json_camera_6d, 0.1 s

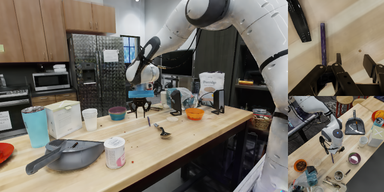R -22 123 909, 4 97 24, -100 4 -1, 44. Camera 385, -2 -97 -24
{"arm": {"position": [-0.022, 0.123, 0.909], "rotation": [0.017, 0.237, -0.971, -0.999, 0.038, -0.008], "gripper": 0.044}}

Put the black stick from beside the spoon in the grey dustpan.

{"arm": {"position": [0.004, 0.111, 0.925], "rotation": [0.037, 0.236, -0.971, -0.999, 0.035, -0.030], "gripper": 0.044}}
